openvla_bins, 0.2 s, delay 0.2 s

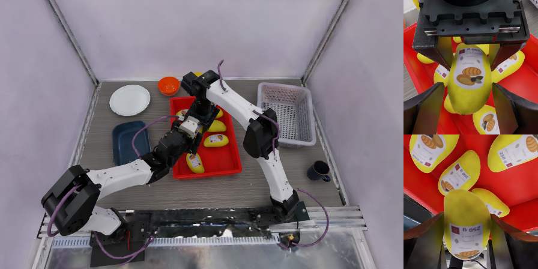R -17 -28 930, -4 44 90, 88 45 -18, 54. L -42 -3 889, 42 -58 70, 87 47 -13, 62. Camera 923, 0 -52 -85

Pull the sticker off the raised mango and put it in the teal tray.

128 128 128 128 128 129 42 128 128 128 128 128 129 178
